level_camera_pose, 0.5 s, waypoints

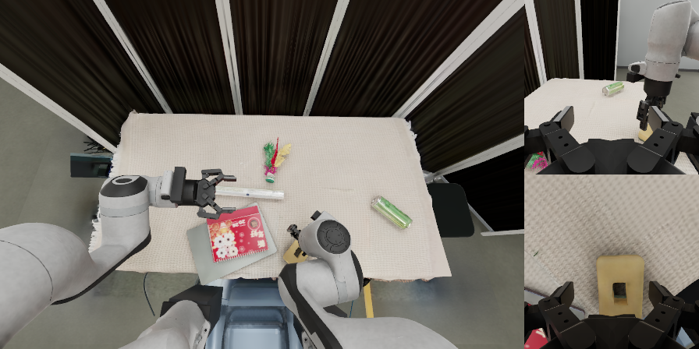R 147 779 25, -1 100 -1, 74 0 -67, 85. L -82 596 157, 99 17 1, 2 -4 -100, 85. Camera 859, 0 94 34, 100 0 0
R537695256499600499574500433085 L479649289599517501502496400085

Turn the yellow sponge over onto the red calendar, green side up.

R538695255500600500575500434085 L483656295600500500500500400085
